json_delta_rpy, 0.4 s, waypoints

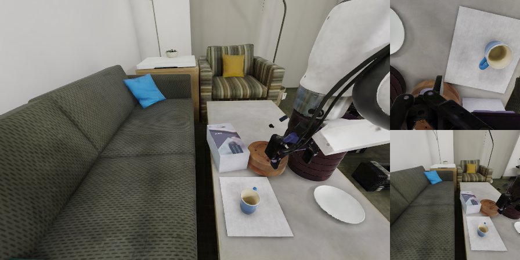R 514 181 230, 5 -3 -100, 1 100 -3, 88. Camera 264 472 547, 82 -13 -55, -17 -98 -3

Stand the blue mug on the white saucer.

{"arm": {"position": {"x": 22.0, "y": 70.7, "z": -131.2}, "rotation": {"roll": 1.5, "pitch": 1.7, "yaw": -14.6}}}
